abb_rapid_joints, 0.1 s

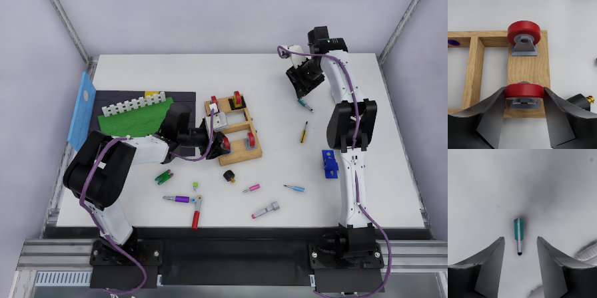R joints 5 150 147 -69 -13 -35, 540 -237 59, 28 25 -93, 67 -74 1, 42. L joints -26 101 45 25 45 23, 322 30 77, 23 -90 -38, -97 -25 0, 46. Camera -181 12 955, 48 2 -88, 1 -100 -2
T_ROB_R: MoveAbsJ [5.1,150.0,147.0,-68.9,-12.8,-35.1], vmax, fine, tool0;
T_ROB_R: g_MoveTo 41.5;
T_ROB_L: MoveAbsJ [-26.5,100.6,44.7,25.2,44.8,22.6], vmax, fine, tool0;
T_ROB_L: g_MoveTo 45.8;

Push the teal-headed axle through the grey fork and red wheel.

T_ROB_R: MoveAbsJ [5.1,150.1,146.9,-69.6,-13.2,-35.1], vmax, fine, tool0;
T_ROB_R: g_MoveTo 41.2;
T_ROB_L: g_MoveTo 34.5;
